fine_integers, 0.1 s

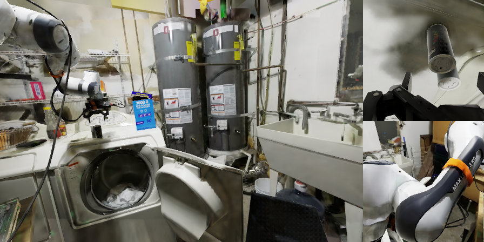R 447 657 125, 6 43 -90, -99 11 -1, 83. Camera 204 -483 254, 66 73 -17, 73 -68 -8
44679,65681,12470,-18583,20615,4083,8287

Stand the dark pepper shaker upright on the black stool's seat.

44833,66700,12569,-19052,20487,4251,8286
